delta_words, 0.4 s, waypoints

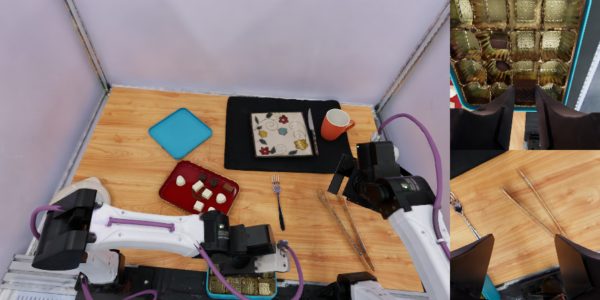R 353 657 316, 27 80 53, 90 -2 -44, 84. L 48 753 158, 35 94 0, -4 1 -100, 27. Camera 847, 2 83 56, 100 -3 0

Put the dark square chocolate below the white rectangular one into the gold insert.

R right 0 L right 3 down 17 tipaway 0 close 13
